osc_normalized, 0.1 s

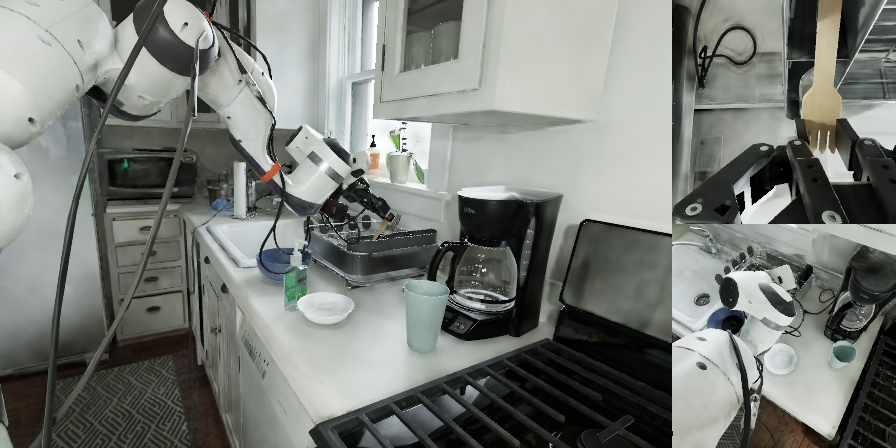R 881 -88 212, 68 -43 -60, 55 84 2, 27. Camera -69 -463 408, 85 48 -22, 50 -87 4

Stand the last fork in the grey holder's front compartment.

[-0.003, 0.004, -0.017, 0.000, 0.000, 0.000, 1.00]
